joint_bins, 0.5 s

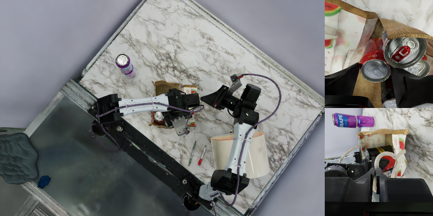R joints 20 116 106 -51 -55 17, 364 -20 209, -3 86 -50, 29 -47 -83, 8. L joints -43 106 87 -68 19 74, 240 52 105, -19 -27 -94, -88 47 4, 66. Camera 155 47 1204, 6 5 -100, 62 -78 0

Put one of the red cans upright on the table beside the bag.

128 128 128 128 128 128 0 128 127 195 62 129 128 140
